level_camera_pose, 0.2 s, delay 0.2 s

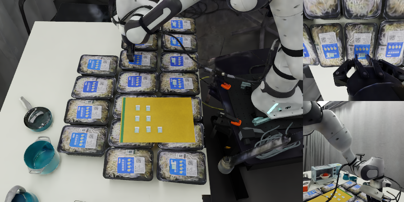R -91 942 863, 0 100 1, -5 1 -100, 40. Camera 1036, 0 84 55, 100 0 0
R477736466500600501495501400040

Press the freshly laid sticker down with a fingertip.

R479734471500600500495500400041
